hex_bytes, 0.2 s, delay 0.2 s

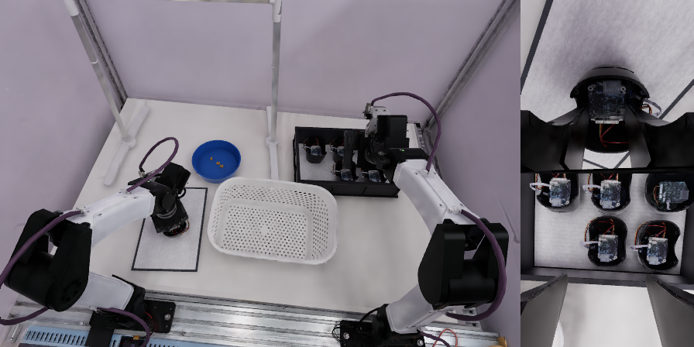R 302 707 535, -2 69 72, 100 0 3, 78. L -231 835 395, -21 91 35, 87 2 49, 35. Camera 874, 2 83 56, 100 -3 0

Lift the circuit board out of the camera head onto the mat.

8008008008008008001CF88B7F66CB7238B5796BC1
